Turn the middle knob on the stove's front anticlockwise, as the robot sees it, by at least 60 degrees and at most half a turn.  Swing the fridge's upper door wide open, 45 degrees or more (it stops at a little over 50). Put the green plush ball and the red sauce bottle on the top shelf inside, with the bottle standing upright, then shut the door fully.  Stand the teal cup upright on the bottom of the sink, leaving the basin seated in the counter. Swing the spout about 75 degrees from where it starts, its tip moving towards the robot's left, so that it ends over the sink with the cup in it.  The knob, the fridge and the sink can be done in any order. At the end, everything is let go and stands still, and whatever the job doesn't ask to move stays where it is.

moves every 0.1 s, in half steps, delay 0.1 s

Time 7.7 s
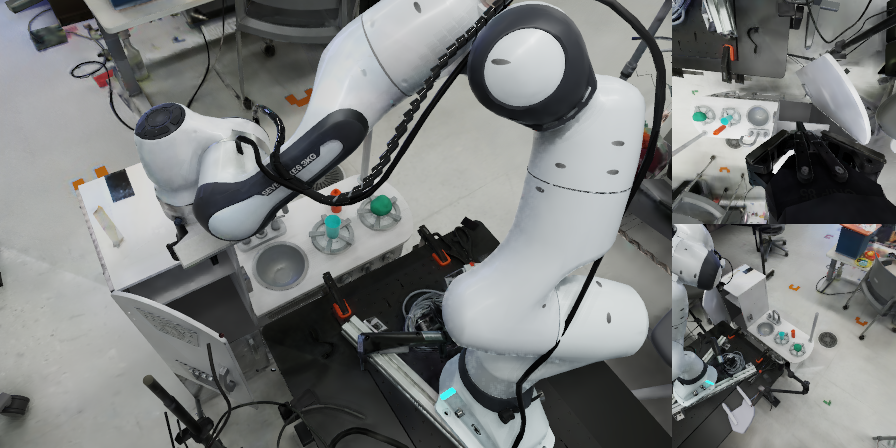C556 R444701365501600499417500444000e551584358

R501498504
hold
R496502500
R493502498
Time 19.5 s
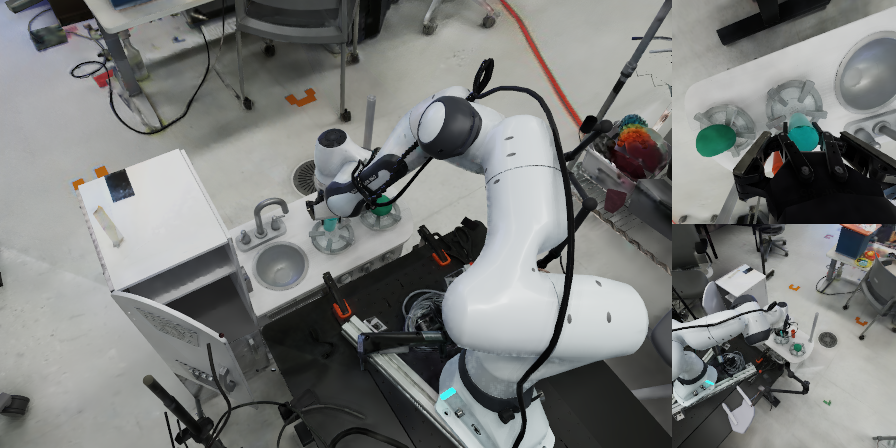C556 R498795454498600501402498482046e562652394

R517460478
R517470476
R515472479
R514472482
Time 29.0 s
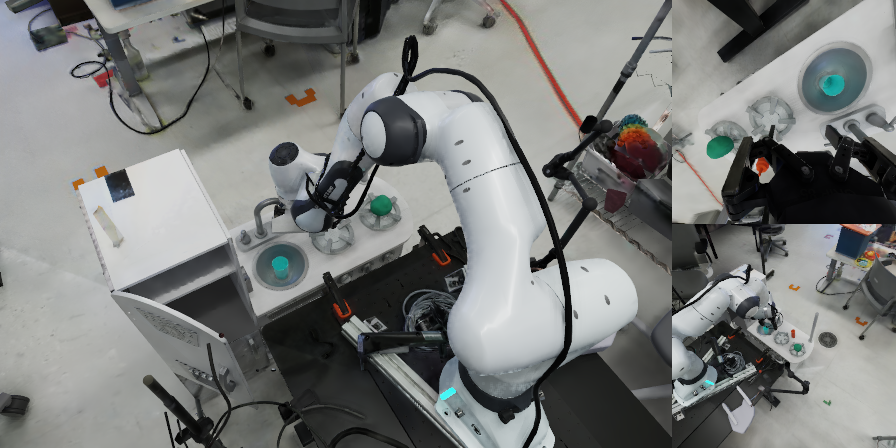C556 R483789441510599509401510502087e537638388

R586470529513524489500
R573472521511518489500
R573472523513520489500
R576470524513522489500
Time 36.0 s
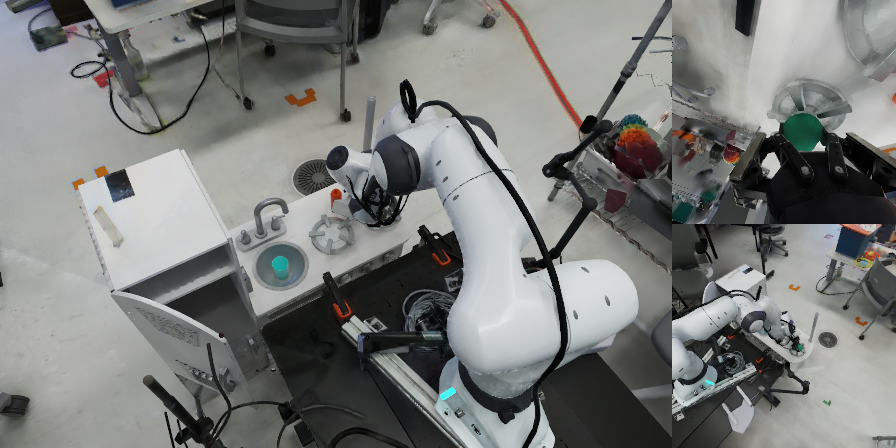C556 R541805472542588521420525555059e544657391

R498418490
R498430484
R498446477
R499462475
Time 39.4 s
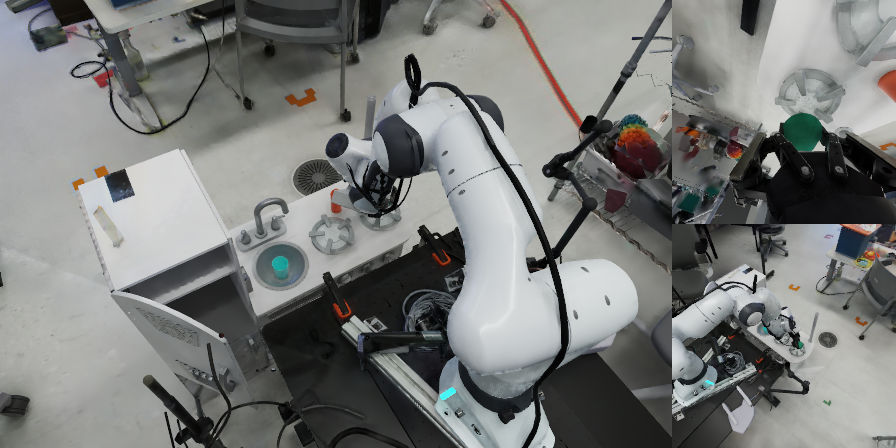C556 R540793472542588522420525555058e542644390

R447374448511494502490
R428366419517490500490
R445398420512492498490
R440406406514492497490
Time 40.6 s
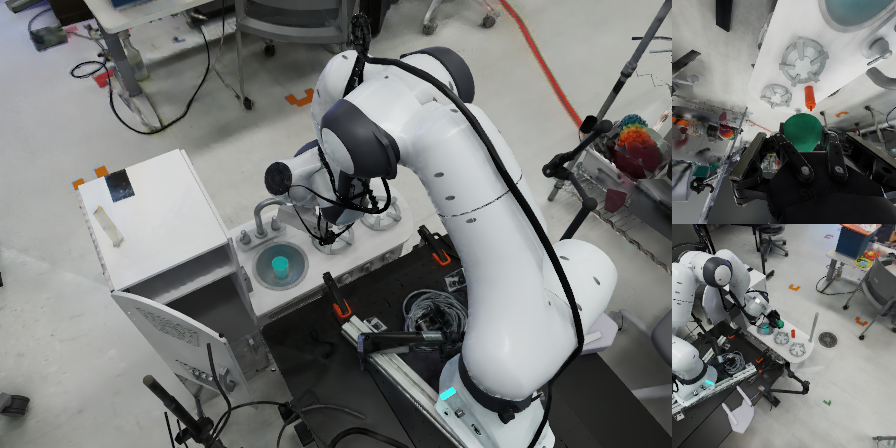C556 R502759447534580550413507549058e521611367

R478434444514494497490e508440454
R477438442514490497490e510444455
R474438439513486495490
R464436430514482497490
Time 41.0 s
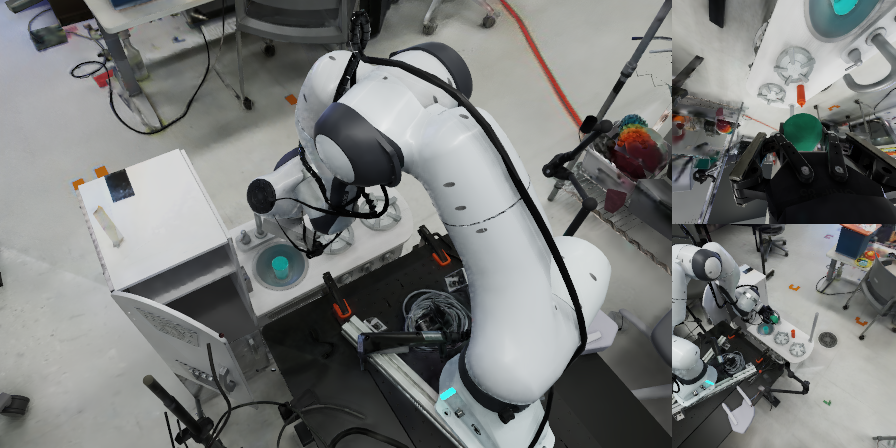C556 R493752438532576557411503546058e518605359

R472442438511486496490
R469442433511480496490
R470444428513474495490
R467444421512468493490
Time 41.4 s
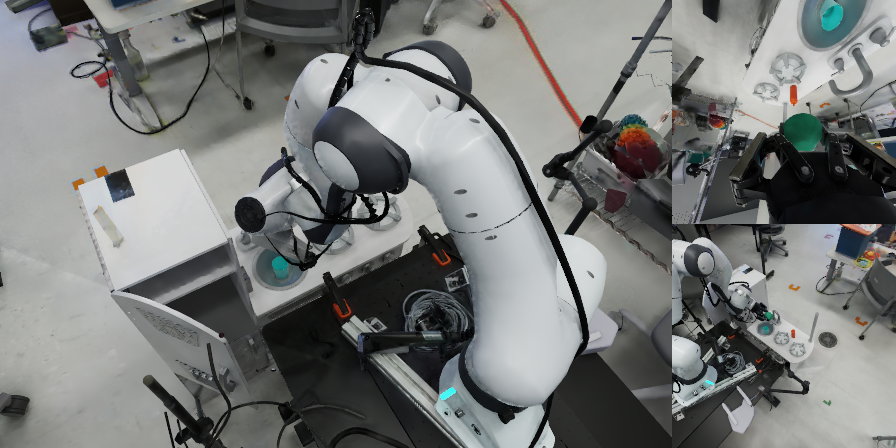C556 R486747431528573562408502539058e517601354

R468446412512462493490
R467448405512456491490
R481454424510464492490
R485456422508462493490
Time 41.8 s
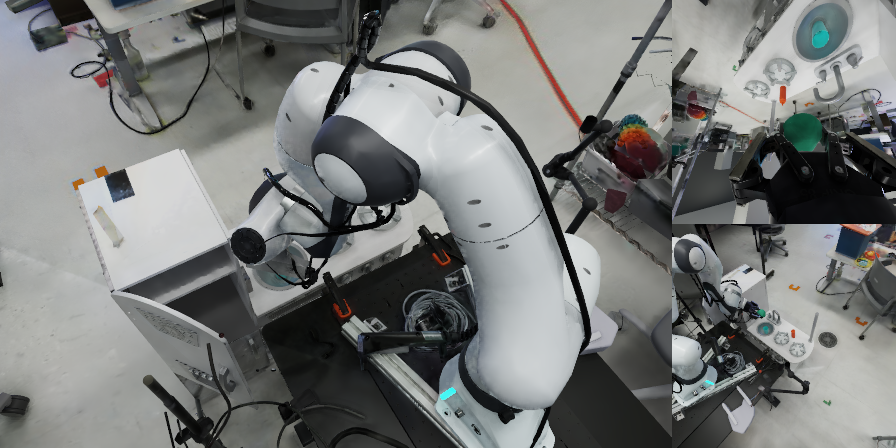C556 R478743419517569570402503520058e517596347

R481456419508458493490
R487460434508464493490
R484458427508462493490
R478458421508458493490e534458467
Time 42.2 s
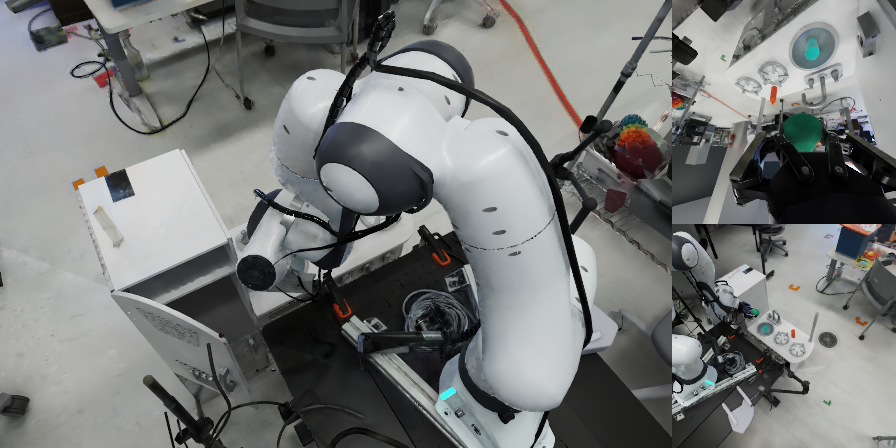C556 R474741409506568573400506503058e517593342

R483460434509464495490e534462476
R481458428509460495490
R480458426508456493490
R487462439507464495490
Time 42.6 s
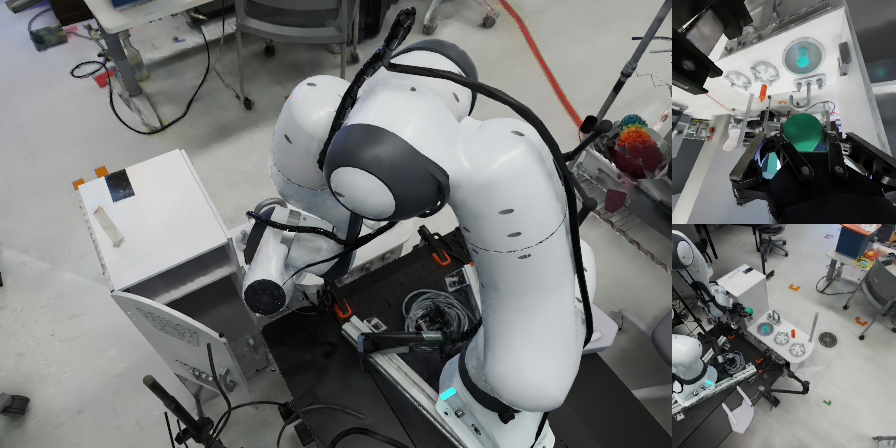C556 R468739399494567574402509484058e518590339

R481462434509460495490
R472462427510454494490
R477466442509462495490
R470470441510458494490
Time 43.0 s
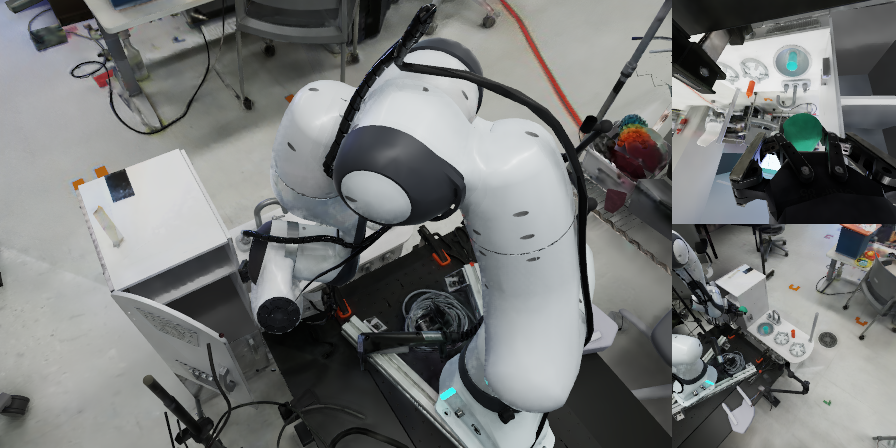C556 R463738390482566573406512467058e519588336

R462474442510452494490
R447484441510444494490e513490501
R439492442510442494490e509498512
R432504452509442495490
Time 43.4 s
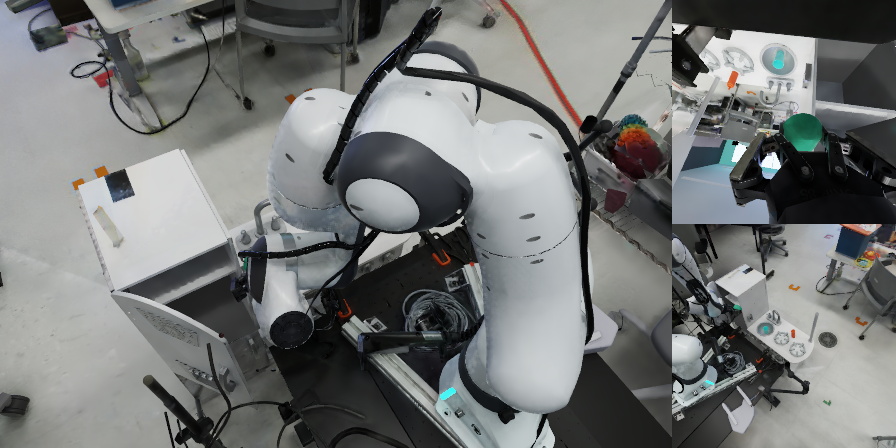C556 R455737381466564569417514446058e519588335

R429518461508442493490
R421530468508442493490
R413540470506440493490
R433534477504456494490e482536548
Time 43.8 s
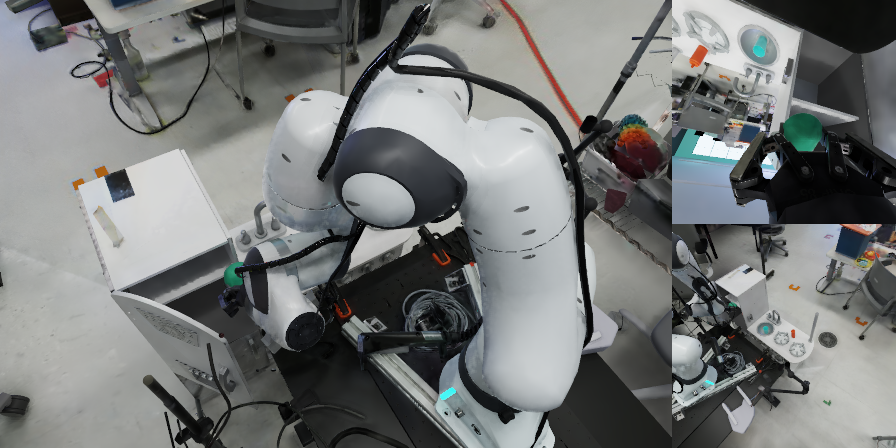C556 R444739376449562560435518426058e517591338

R431534482503462492490e484540551
R425532489503464492490
R431524493504468494490
R421524496505470496490
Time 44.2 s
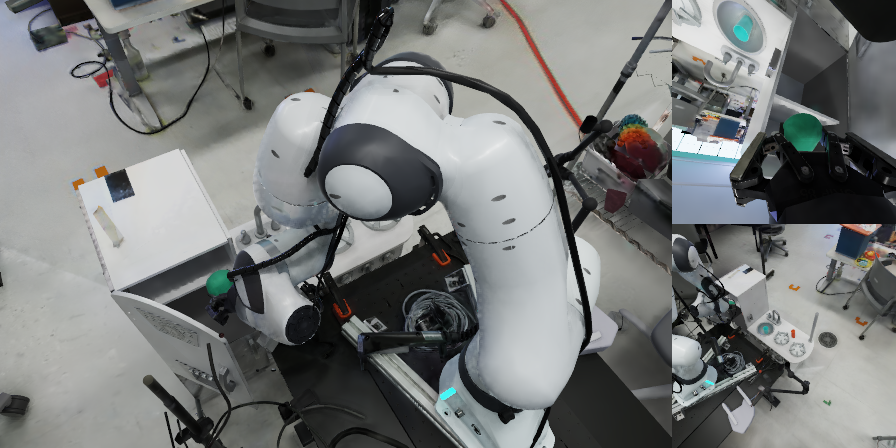C556 R434743374442562552447520418058e514596343

R416526499507472495490
R428522498507476495490e483542533
R422522503507478495490e479546534
R417522507509478495490
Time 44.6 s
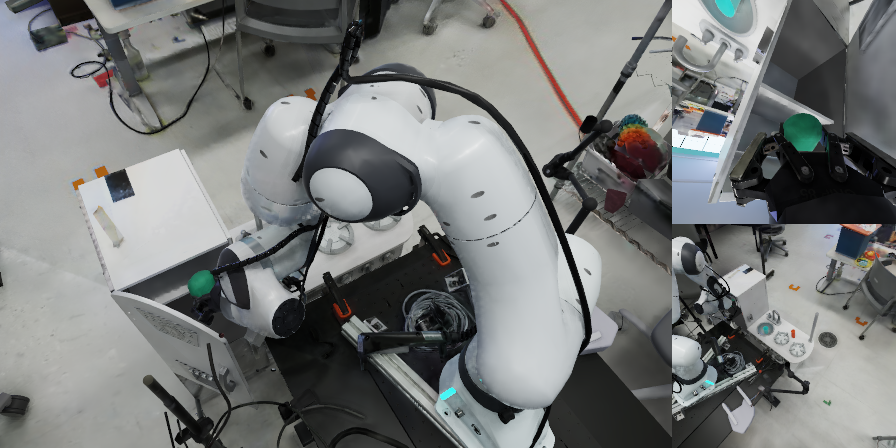C556 R423746375437560549455523414058e510602346

R430518508507480495490
R422520509507480495490
R417520509507480495490
R427518505507482495490
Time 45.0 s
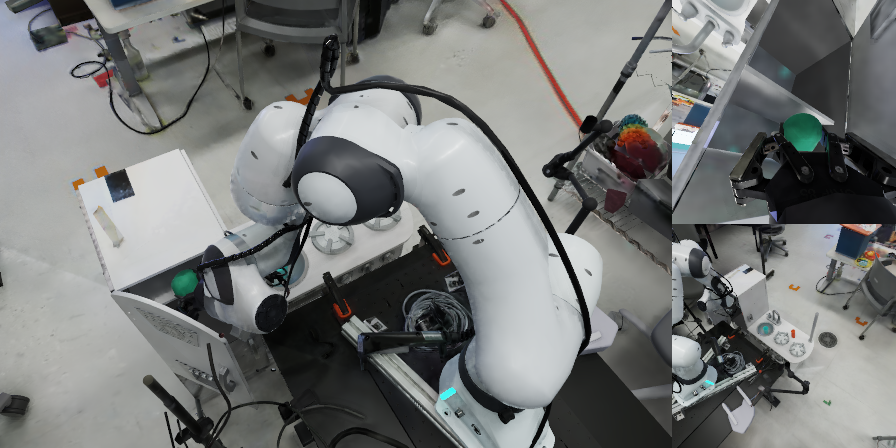C556 R413748378435559547460526412058e507608348

R429518504507482495490
R434518502507484495490e484546519
R440516500505484496490e486544518
R454512498505486496490
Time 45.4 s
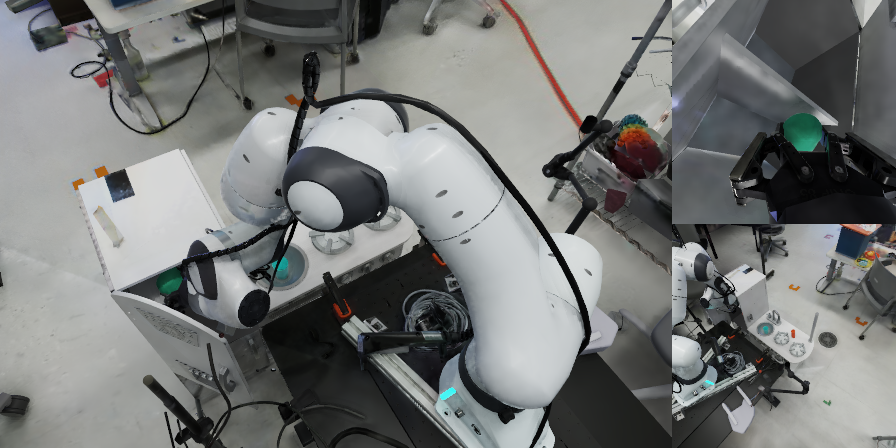C556 R404750380433559546464529411058e504614350

R464512501503488497490
R469510503503490497490
R473508502501492497490
R475506501501492497490
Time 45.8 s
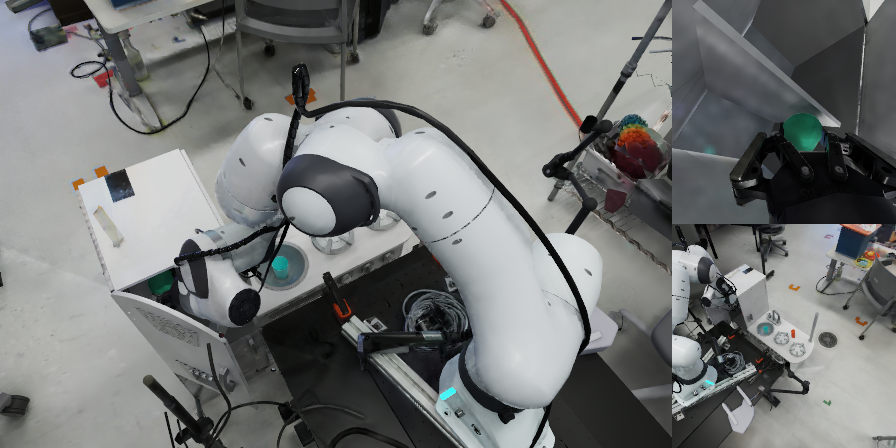C556 R400752381433558546465530411058e503618351

R477506502501492497490
R479508502501494497490
R479508502501494497490
R483506500500494496490
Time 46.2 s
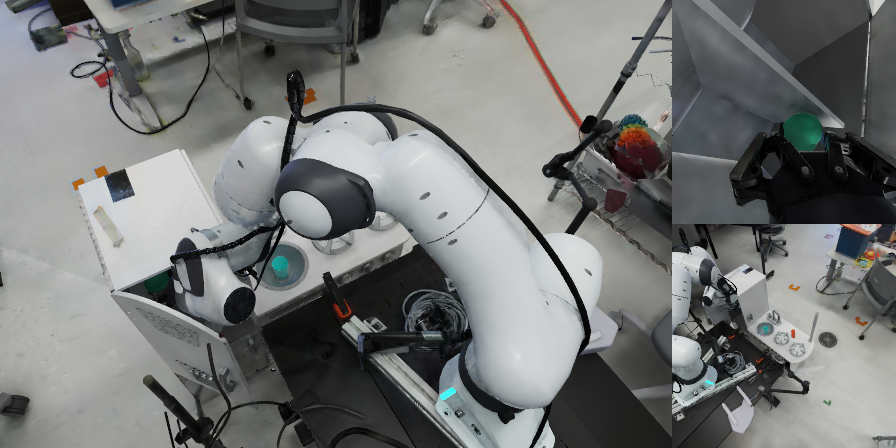C556 R397753382432558546465530411058e502620351

R487504499500494496490
R490502497502494495490
R495500498503494497490
R495498498503496497490
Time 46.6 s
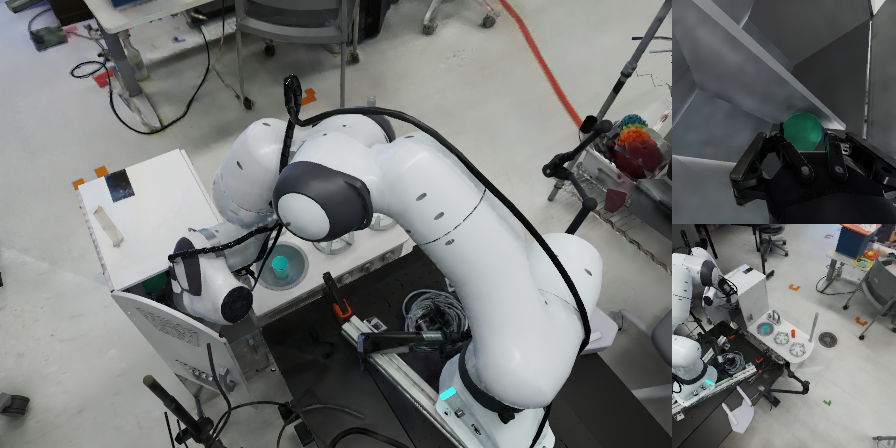C556 R397754382432558545466530411058e501621352

R495498498
R495498498
R495498498
R496498500
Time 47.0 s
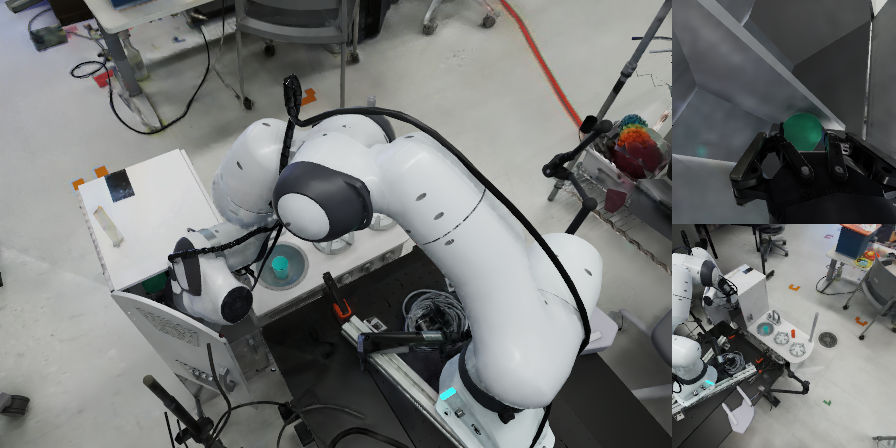C556 R396754382432558545467531411058e501622352

hold
hold
hold
hold
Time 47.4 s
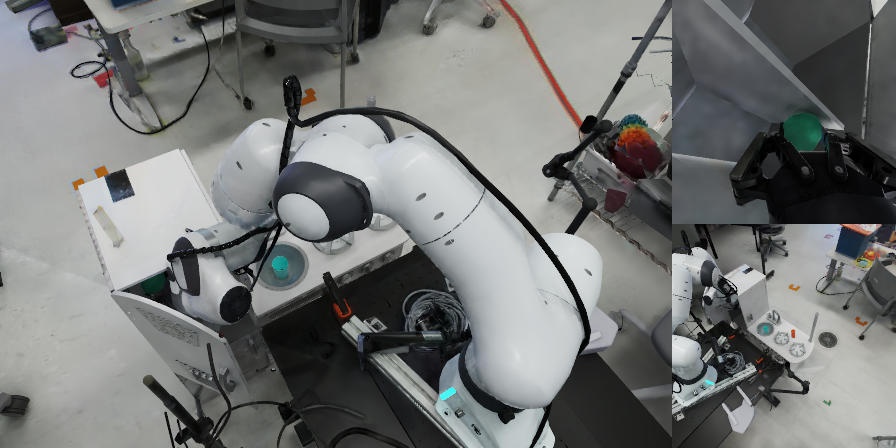C556 R396753382432559545468531411058e501622352

R499500503498500501519
R499500503498500501519
R499500503500500500519
R500498504500500500513
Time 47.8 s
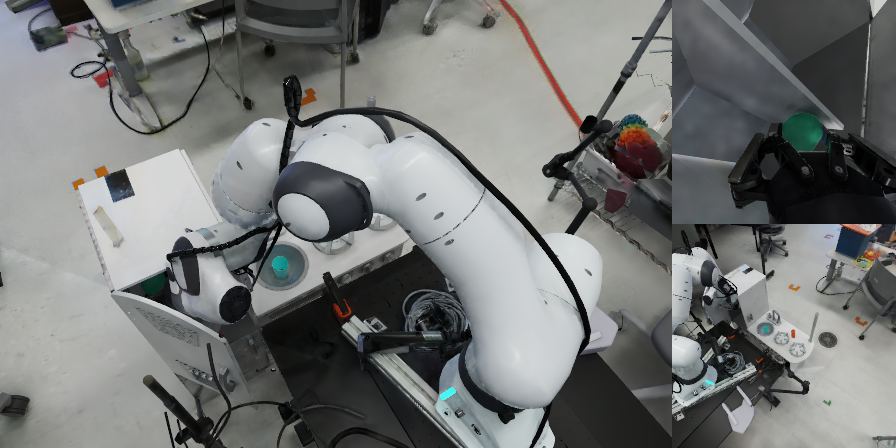C556 R396753382432559544468531410073e501622352

R500498504
R500498504
R500498504
R500498504
R500498504
R500498504
R500498504
R500498504
R513492495
R527484487500498500500
R557478480496502501500
R583472472494504500500
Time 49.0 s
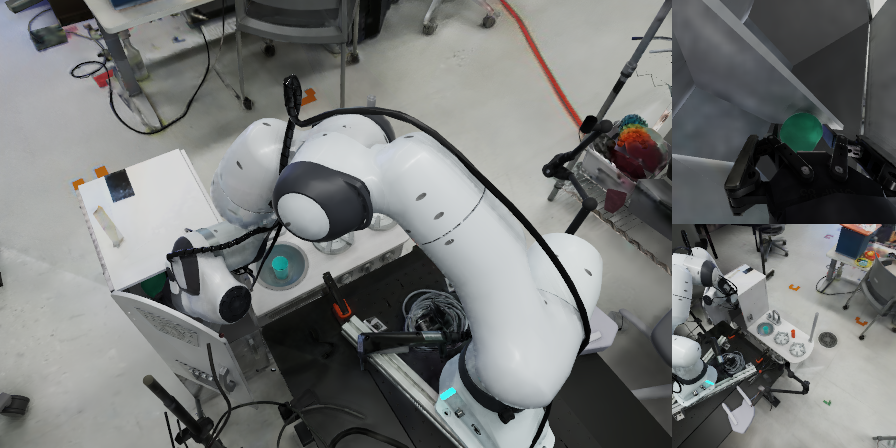C556 R396754381433559544468531410077e502621352

R601464467494508502500
R612456467493510505500
R618450467494514507500e555406493
R624448467492516507500e560406494
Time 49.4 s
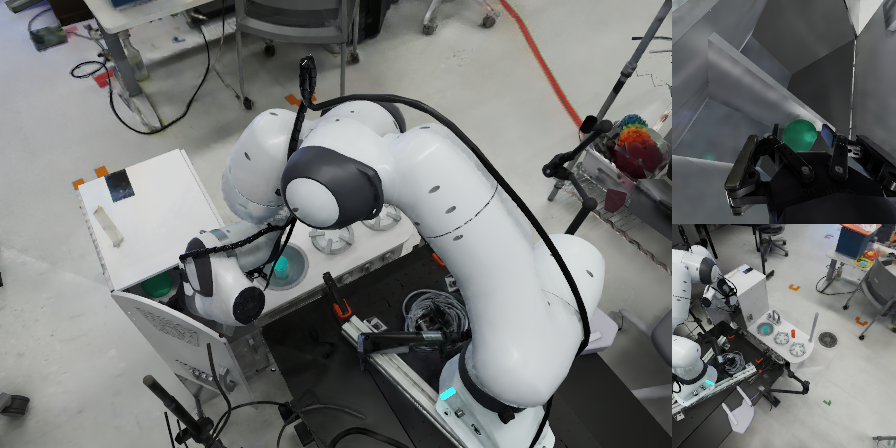C556 R406753379435562544466528410077e505616353

R605454472494512507500
R607452478494516507493
R610452479495518508493
R618448478495522508494
